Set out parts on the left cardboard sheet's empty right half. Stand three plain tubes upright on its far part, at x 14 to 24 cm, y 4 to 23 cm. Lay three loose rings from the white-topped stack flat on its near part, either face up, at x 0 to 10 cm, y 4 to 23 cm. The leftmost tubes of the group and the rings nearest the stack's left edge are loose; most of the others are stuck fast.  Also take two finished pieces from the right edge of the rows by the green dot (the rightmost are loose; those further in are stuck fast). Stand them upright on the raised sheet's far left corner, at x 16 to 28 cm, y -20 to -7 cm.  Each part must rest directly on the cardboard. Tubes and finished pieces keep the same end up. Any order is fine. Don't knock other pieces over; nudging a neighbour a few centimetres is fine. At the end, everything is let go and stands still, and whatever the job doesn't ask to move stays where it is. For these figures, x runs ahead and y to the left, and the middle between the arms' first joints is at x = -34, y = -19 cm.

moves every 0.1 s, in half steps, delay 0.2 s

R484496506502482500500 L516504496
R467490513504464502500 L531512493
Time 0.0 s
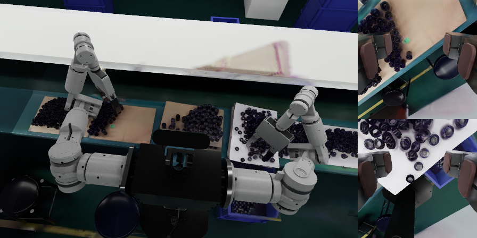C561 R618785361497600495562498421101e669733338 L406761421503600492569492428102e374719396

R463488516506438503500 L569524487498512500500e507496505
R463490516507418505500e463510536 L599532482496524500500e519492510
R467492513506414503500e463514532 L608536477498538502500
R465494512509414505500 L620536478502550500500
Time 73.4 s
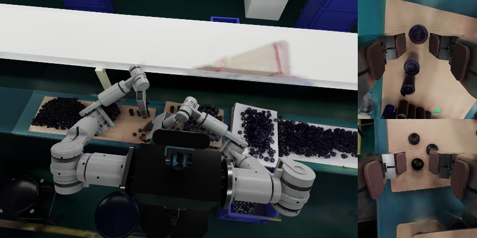C561 R446818400445582516527499596055e580748357 L447816439500600500506500400054e387736393

R524434498e532462539 L496438500
R542410502502500500505 L494408501
R546402501502500502540 L481406506502500498540
R546408499502500500540 L467416509502500498540
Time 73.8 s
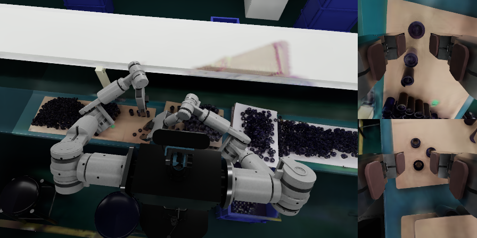C561 R450806399445582516526499596054e584743362 L445805438499600499506499400052e387732394

R540428500500500500522 L461436508500498500524
R532442501500500502509 L466450505500498500510
R522464500 L476468504
R514476501 L484482504
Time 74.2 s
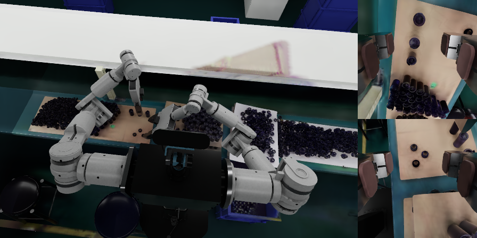C561 R459790398445582516526499596101e589738367 L439791439500600499507499400102e385725397

R506490499 L492492501
hold
hold
hold
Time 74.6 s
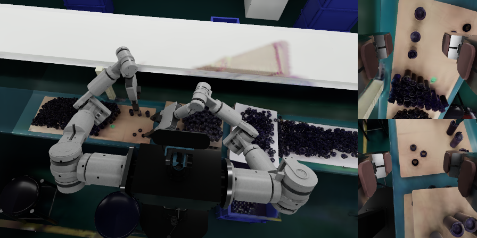C561 R461787398444582516527499596101e591737368 L437789439500600500507500400101e384723397

hold
hold
hold
hold
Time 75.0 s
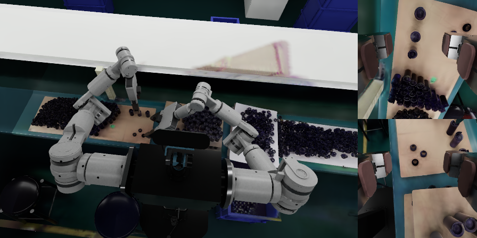C561 R461787398444582516527499596101e591737368 L437789439500600500507500400101e384723397

hold
hold
hold
hold
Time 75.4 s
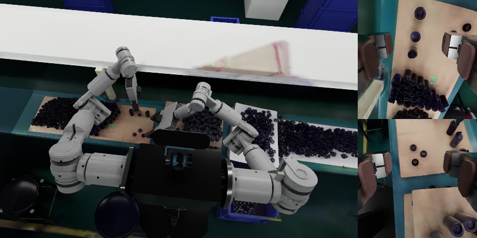C561 R461787398444582516527499596101e591737368 L437789439500600500507500400101e384723397

hold
hold
hold
hold
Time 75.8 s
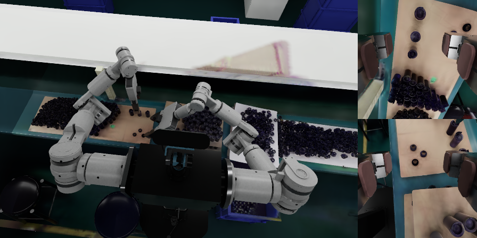C561 R461787398444582516527499596101e591737368 L437789439500600500507500400101e384723397

done
